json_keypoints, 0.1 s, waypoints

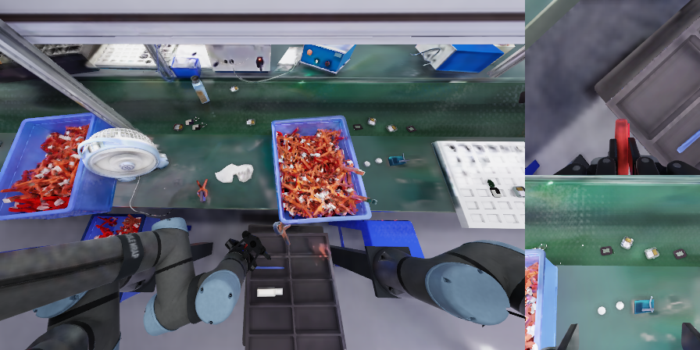R 371 -537 437, 49 -1 -87, 1 -100 2, 88. L 66 77 2, 20 -4 -98, -64 -76 -10, 13. Camera 117 2 648, 37 1 -93, 2 -100 -1
{"right": {"points": [311.8, -535.3, 541.1, 370.3, -482.8, 435.7, 371.8, -590.3, 437.8]}, "left": {"points": [42.0, 81.7, 119.0, 55.6, 64.7, -0.1, 76.7, 89.6, 3.3]}}

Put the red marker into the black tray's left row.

{"right": {"points": [311.8, -535.3, 541.1, 370.4, -482.8, 435.7, 371.8, -590.3, 437.8]}, "left": {"points": [-6.9, 71.8, 100.9, 9.0, 57.9, -17.6, 25.6, 68.8, -15.0]}}
